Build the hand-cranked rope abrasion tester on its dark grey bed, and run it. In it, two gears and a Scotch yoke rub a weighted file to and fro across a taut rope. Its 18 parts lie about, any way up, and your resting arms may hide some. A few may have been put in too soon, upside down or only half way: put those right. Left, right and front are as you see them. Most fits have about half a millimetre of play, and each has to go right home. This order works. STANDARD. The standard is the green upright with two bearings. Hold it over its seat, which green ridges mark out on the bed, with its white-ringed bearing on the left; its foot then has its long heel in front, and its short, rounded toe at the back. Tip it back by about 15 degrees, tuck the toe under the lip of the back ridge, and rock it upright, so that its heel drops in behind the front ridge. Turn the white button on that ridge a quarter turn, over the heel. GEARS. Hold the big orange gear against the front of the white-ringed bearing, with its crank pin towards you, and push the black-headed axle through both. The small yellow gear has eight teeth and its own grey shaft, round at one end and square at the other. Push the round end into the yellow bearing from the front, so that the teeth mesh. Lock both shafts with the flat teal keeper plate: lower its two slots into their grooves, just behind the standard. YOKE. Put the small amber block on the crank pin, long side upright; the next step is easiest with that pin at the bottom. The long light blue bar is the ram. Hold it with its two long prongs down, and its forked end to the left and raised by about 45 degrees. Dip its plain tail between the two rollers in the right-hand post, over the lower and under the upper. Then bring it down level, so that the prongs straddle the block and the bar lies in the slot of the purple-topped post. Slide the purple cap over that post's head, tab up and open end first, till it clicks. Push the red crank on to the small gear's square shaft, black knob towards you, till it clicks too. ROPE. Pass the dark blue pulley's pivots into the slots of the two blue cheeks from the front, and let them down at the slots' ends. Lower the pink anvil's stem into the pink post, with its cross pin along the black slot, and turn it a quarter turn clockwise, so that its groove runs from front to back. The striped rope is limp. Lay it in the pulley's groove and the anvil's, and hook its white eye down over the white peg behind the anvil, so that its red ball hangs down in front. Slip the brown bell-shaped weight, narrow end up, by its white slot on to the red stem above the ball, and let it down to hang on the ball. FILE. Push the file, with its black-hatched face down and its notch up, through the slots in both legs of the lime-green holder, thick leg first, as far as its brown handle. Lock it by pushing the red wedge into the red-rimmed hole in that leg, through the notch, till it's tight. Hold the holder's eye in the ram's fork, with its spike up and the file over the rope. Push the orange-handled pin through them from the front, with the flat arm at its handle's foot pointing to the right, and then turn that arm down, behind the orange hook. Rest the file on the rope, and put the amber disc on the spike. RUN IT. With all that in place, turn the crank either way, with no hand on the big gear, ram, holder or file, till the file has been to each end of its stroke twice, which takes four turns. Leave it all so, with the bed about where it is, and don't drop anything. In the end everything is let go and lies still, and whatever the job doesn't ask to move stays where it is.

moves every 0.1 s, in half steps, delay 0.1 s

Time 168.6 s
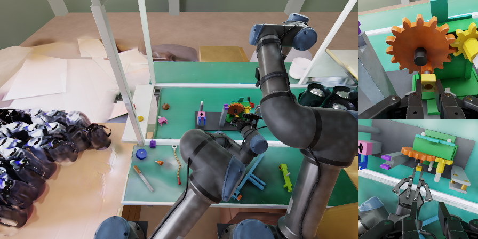C550 R601651431478597487595524521029 L583710428496544590599517496018

L499500506
L499500506
L499500504
L499500506
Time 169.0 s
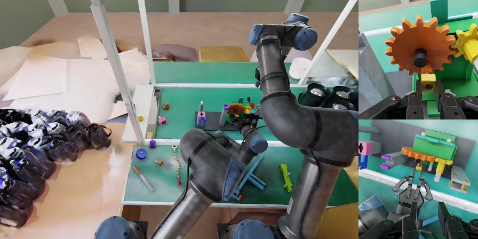C550 R601651431478597487595524521029 L584709429496544590599517496018

L499502506
L499502506
L499502506
L499500504
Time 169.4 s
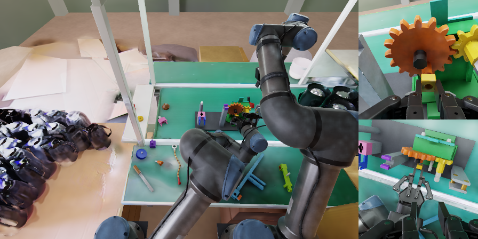C550 R601651431478597487595524521029 L584710430496544590599517496018

L499500506
L499500506
L497500507
L497502507
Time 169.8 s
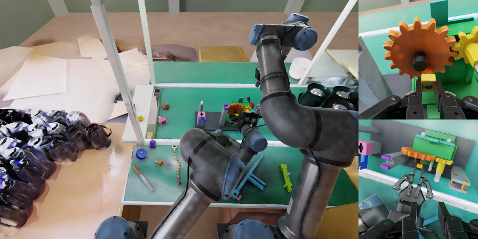C550 R601651431478597487595524521029 L584709431496544590599517496018

L499502504
hold
hold
hold
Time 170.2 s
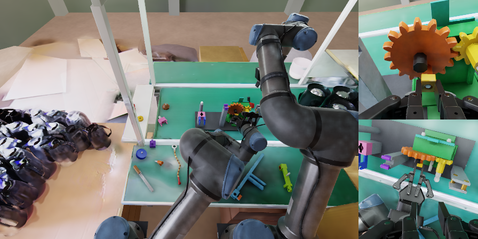C550 R601651431478597487595524521029 L584710432496544590599517496018

hold
L498500500500500498522
L498500500500500498522
L498500500500500498522
L500496500500500500513
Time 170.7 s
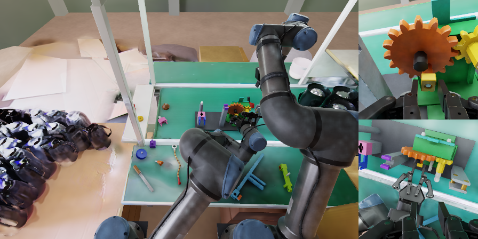C550 R601651431478597487595524521029 L583710432496544590599516496040

L500496500
hold
L500496500
hold
hold
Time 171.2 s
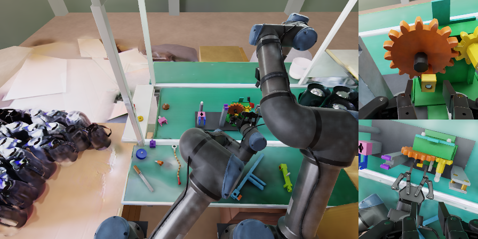C550 R601651431478597487595524521029 L583710432496544590599516496040

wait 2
L500494490
L502490479
L503486473
L504488471
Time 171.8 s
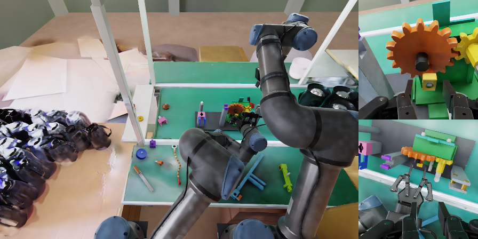C550 R601651431478597487595524521029 L583708428496544590599516496040

L502488471
L504486469
L502486471
L502490479
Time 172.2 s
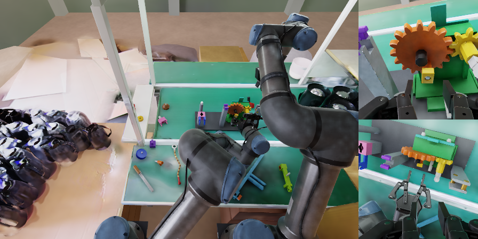C550 R601651431478597487595524521029 L584705424496544590599516496040

L501484477
L503474475
L504448469
L503430473
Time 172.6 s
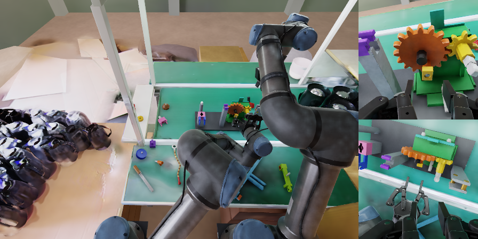C550 R601651431478597487595524521029 L584699419496544590599516496040

L502448481
L502478491
hold
L502504500
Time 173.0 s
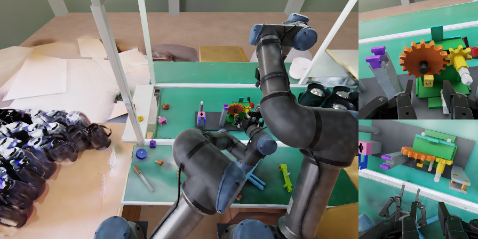C550 R601651431478597487595524521029 L584694418496544590599516496040

L502504500
L502504498
L502504498
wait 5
L491492506497500495500
L467470517486498482500
L430440525471496467500
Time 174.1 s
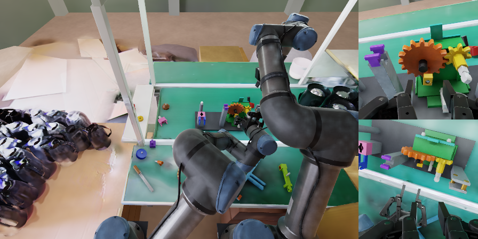C550 R601651431478597487595524521029 L581693419499549587599510496040

L399418517458492454500
L387420495454488448500
L397432475457486452500
L427454472471488467500
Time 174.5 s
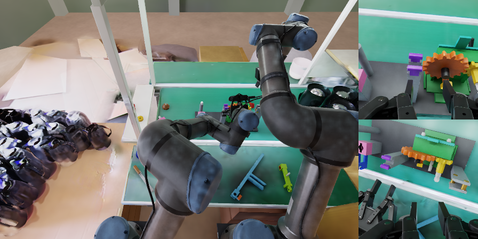C550 R601651431478597487595524521029 L564681418509568573599483503040

L464476483486494482500
L491492496
L498494502
L498494502
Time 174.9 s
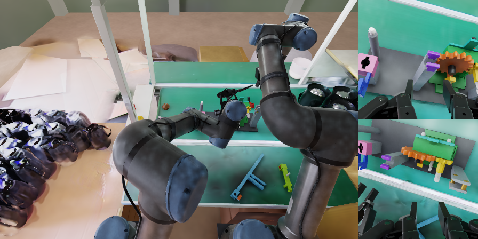C550 R601651431478597487595524521029 L560679416513572569597476507040

L498494502
L498494502
L500496500
L500496500
L496498503498500498500
L483498508492496491500
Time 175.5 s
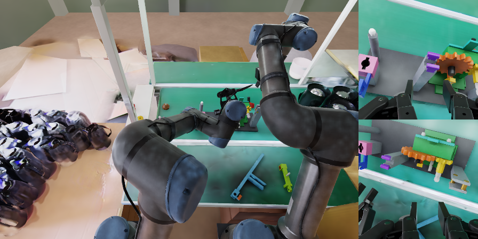C550 R601651431478597487595524521029 L560678417513572568597475507040

L466498513482492483500
L446496517474488473500
L434494516466484464500
L421488512462480455500
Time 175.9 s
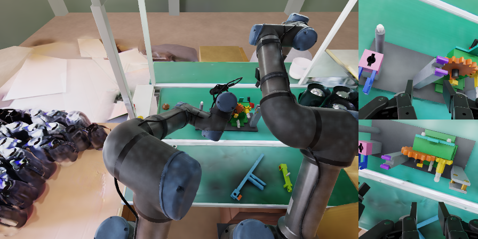C550 R601651431478597487595524521029 L552678419520578559592464517040

L415476503457474450500
L411464496456472444500
L414450489453470442500
L418438487455468440500
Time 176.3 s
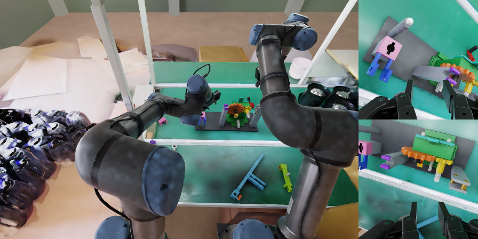C550 R601651431478597487595524521029 L535670419542582540567442548040

L423428483457468442500
L429422482461470443500
L437424483467472448500
L448432484472476455500
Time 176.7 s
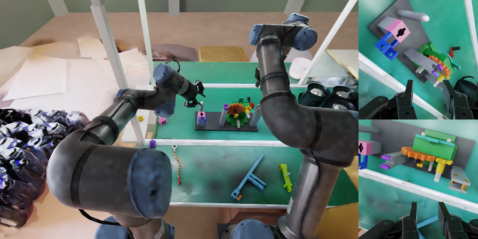C550 R601651431478597487595524521029 L522656416563571531534439571040

L461446488479482466500
L474466493487490478500
L489486496494496491500
hold
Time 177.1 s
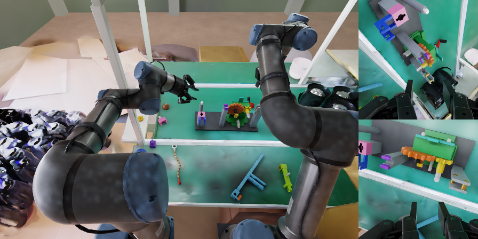C550 R601651431478597487595524521029 L518649415570565531522440577040

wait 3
R497504496498498498500
R488516490495496497500
R476536481493492495500
R461556469490488492500
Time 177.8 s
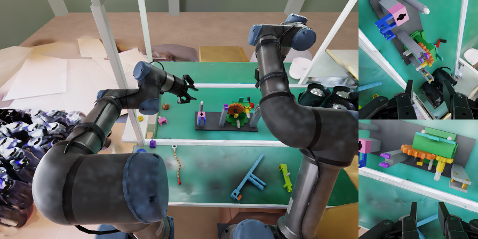C550 R599654430480597484595523522029 L518650415569565530522441578040

R452570457485484489500
R445584442483482485500
R444596426480480484500
R442604408480476482500
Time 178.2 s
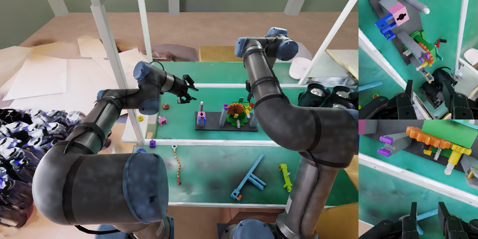C550 R589671418492595471593517531029 L518650415569565530522441578040

R445608395480472482500
R451610382479470480500
R460610369479470478500
R471606359479468478500
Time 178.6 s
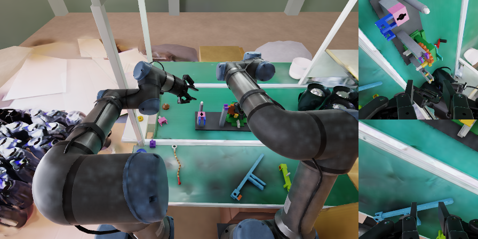C550 R581688399508591460589512544029 L518650415569565530522441578040

R484600354481468477500
R494592354481468477500
R505584360483470479500
R515572366484472481500
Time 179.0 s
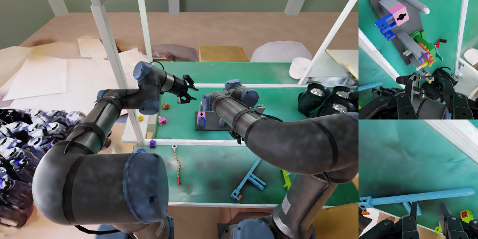C550 R580707369531582452579506562029 L518650415569565530522441578040

R522560379488474482500
R525550395488476484500
R523540414491480488500
R519528437494486491500
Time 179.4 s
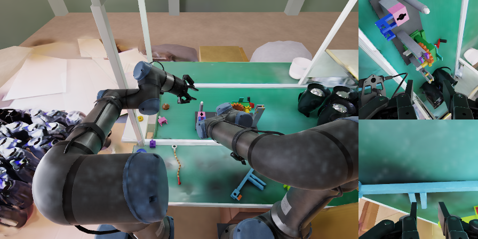C550 R584715352545576452570504571029 L518650415569565530522441578040

R512516461497490495500
R507506484
R501502496
hold
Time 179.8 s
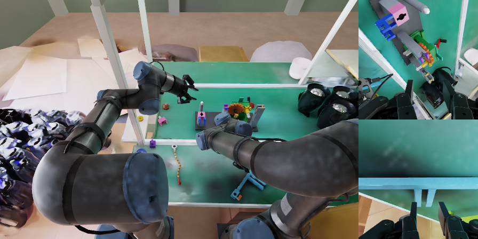C550 R586717347548574453567503574029 L518650415569565530522441578040

hold
hold
R505510495500500500530
R510518490500500500530
R515524483500500500530
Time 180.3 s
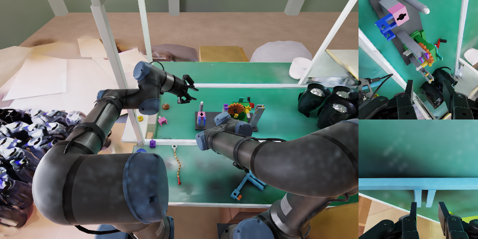C550 R586718347548574453567503574041 L518650415569565530522441578040

R517524482500500500517
R517524482500500500506
R517524484
R517526482
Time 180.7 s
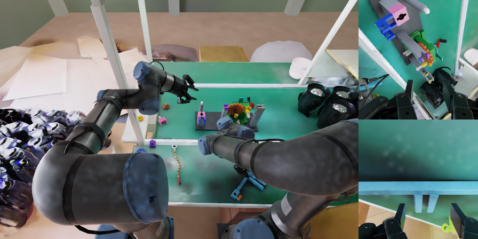C550 R589722344548574453567503574059 L518650415569565530522441578040

R517526482
R517526482
R517524484
R514520487
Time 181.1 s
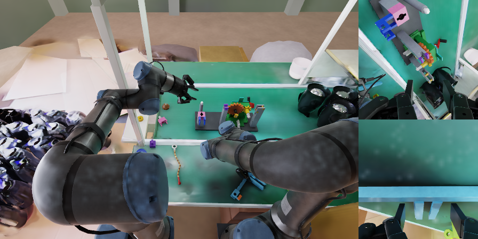C550 R592727341548574453567503574059 L518650415569565530522441578040

R509512492500500500460
R504504497500500500460
R502502500500500500460
R500500500500500500460
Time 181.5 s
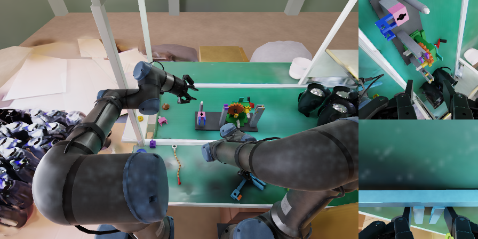C550 R593728340548574453567503574037 L518650415569565530522441578040

R500500500500500500463
R500500500500500500463
R500500500500500500463
hold
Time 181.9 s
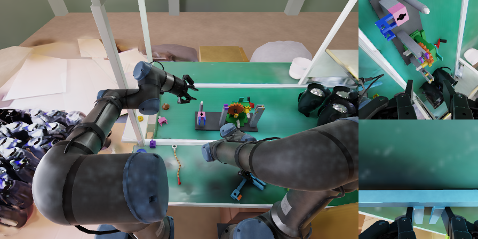C550 R593728340548574453567503574037 L518650415569565530522441578040

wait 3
R500476500
R500452500
R495450505506506501490
R489466508511510504490
R482484514520518506490
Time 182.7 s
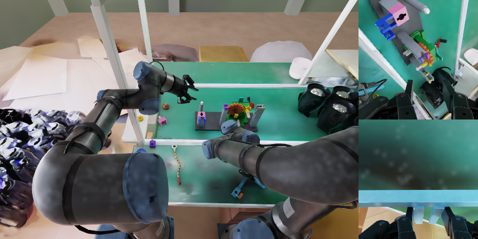C550 R592721340547576454569501572037 L518650415569565530522441578040

R475490519522522510490
R481496516520520508490
R481494516518518508490
R481492518520520510490
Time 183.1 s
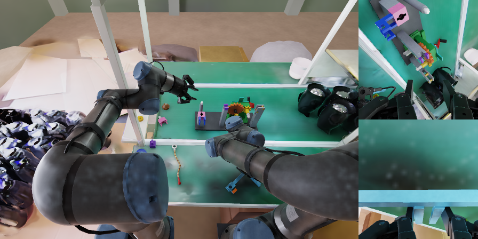C550 R589720343538583459577496564037 L518650415569565530522441578040

R481492518518518508490
R481492518518518508490
R481490518518518508490
R480488521520520510490
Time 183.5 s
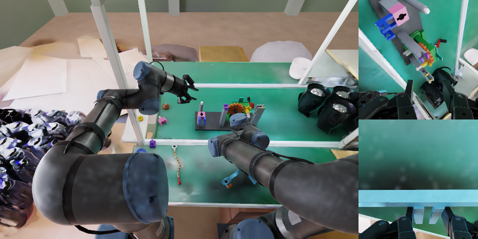C550 R585718347528590466584494553037 L518650415569565530522441578040

R478484523521522512490
R476480530524526515490
R472474534528530517490
R471470537528528517490
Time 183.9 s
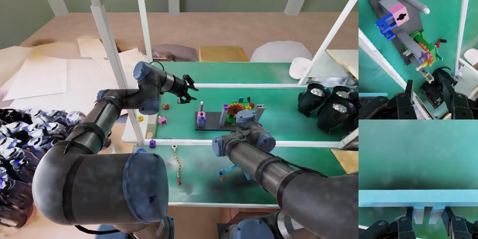C550 R581715352515596476592495539037 L518650415569565530522441578040

R471464537528528517490
R473462536526528519490
R475456536527528521490
R475454536527526521490
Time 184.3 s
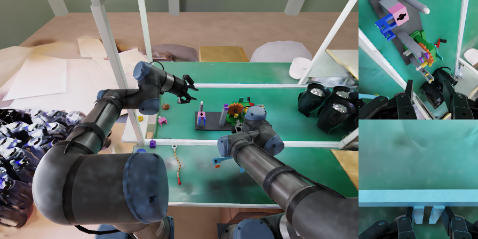C550 R576708358501600491598501522037 L518650415569565530522441578040

R477446536527526521490
R477444536527526521490
R479438535527526523490
R478434533527526523490
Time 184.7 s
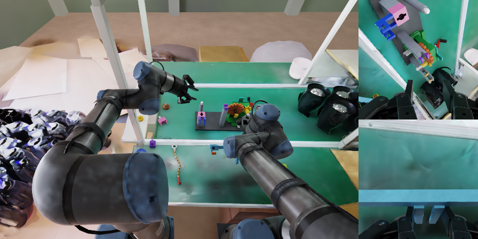C550 R571697366486598512599513505037 L518650415569565530522441578040

R480428531526524525490
R479424529526524525490
R483418526526522525490
R483412524526522525490
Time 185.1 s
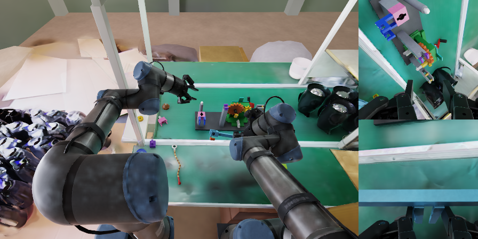C550 R567683371474592530596529494037 L518650415569565530522441578040

R491442514518514517490
R495474507508506509490
hold
hold
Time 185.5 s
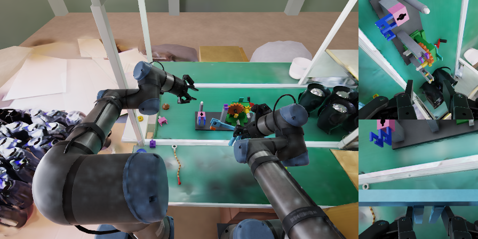C550 R566678372471588536593534492037 L518650415569565530522441578040

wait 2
L498490490504500499500
L495468464516504501500
L488438425533506501500
L485416389550510504500
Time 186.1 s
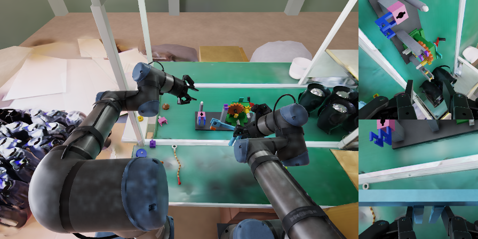C550 R566678372471588536593535492037 L518645409570563534523435572040

L485414360558512504500
L490424347565512507500
L495446348563512509500
L500466361559510510500
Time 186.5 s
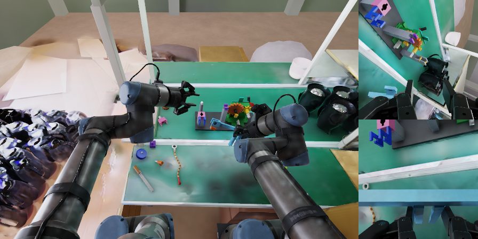C550 R566678372471588536593535492037 L516632383571549551530414541040

L501482389547508511500
L501492428530504506500
L500496469513502503500
L499498494
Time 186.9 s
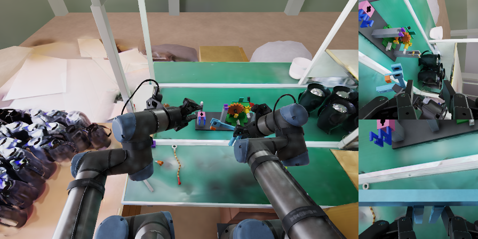C550 R566678372471588536593535492037 L516630368571540558536409520040

hold
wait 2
R498496509502502502490
R497486535507504505490
R495472575513510512490
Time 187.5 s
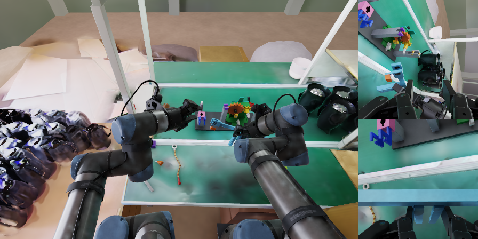C550 R566677374470588538593536491037 L516630368571540558536409520040

R495460611518512519490
R496452636523516524490
R501450649528516527490
R508452654530516528490
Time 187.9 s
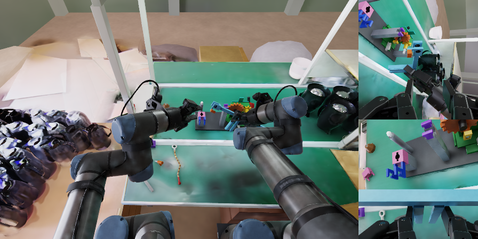C550 R565669397463577552587549489037 L516630368571540558536409520040

R515458648530512528490
R518466637528510527490
R523474618526508525490
R522484596521506520490
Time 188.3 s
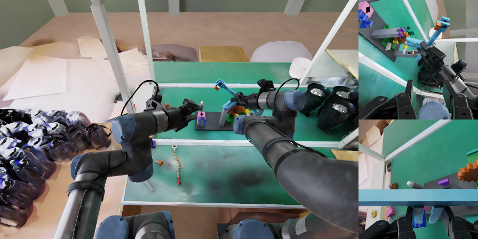C550 R568662422455559567576565494037 L516630368571540558536409520040

R521492569517504515490
R513498540510504508490
R506500517505502505490
hold
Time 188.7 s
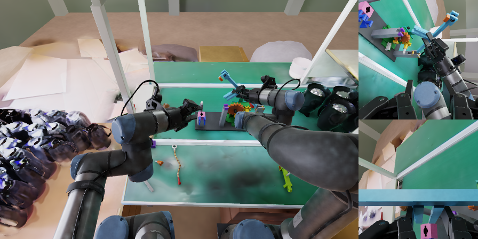C550 R571661431453550573571570498037 L516630368571540558536409520040

hold
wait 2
R504500499
R506502499
R510506498
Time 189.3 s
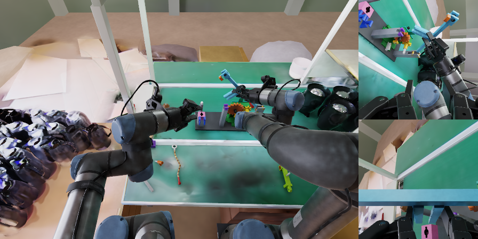C550 R572661431453550573571570498037 L516630368571540558536409520040

R510508500
R512512500
R514514499
R516516499
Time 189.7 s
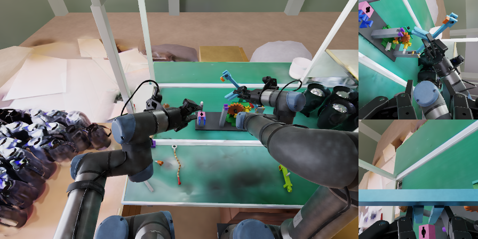C550 R574663431453550573571570498037 L516630368571540558536409520040

R516516499
R514516499
R514516499
R514516499
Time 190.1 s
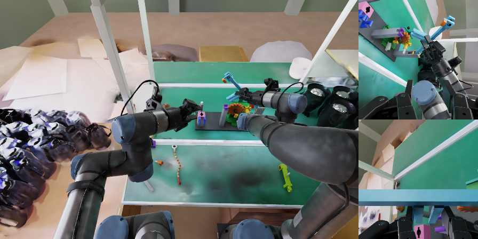C550 R577666431453550573571570498037 L516630368571540558536409520040

R516518499
R514516499
R516518499
R514516499500500498490
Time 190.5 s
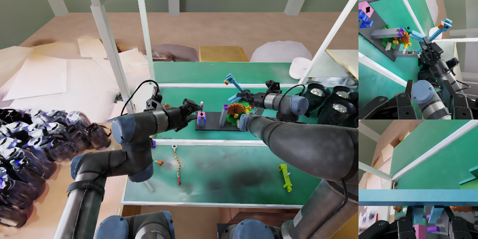C550 R580669431453550573571570498037 L516630368571540558536409520040

R516518499
R514522499501500496490
R516528499501500494490
R514530499500500492490
